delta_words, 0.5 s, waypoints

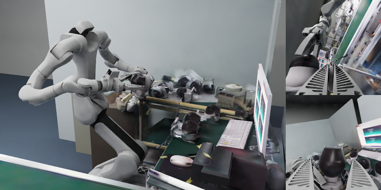R -38 516 1643, 79 9 60, 55 31 -77, 118. L -62 597 1705, -10 9 -99, -36 93 13, 14. Camera 815, 0 34 94, 100 0 0

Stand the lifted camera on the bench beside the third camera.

R right 20 down 22 away 20 tipaway 4 cw 1 tipright 10 open 1 L left 20 up 6 near 17 tipnear 10 ccw 7 tipleft 15 close 14
